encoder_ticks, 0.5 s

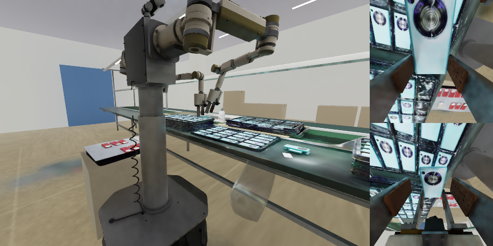R joints -8 74 -86 -85 -71 -37, 462 -34 178, -9 33 -94, -97 -25 1, 67. L joints 12 87 -82 -79 88 -4, 439 34 144, -1 0 -100, -97 -25 1, 54. Camera -371 -762 283, 62 76 -18, 78 -63 0
1959,2895,1075,1080,1238,1633,67,2180,3040,1113,1148,3048,2003,54

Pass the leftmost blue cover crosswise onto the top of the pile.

1930,2897,1076,1053,1248,1632,65,2180,3039,1113,1148,3048,2003,42
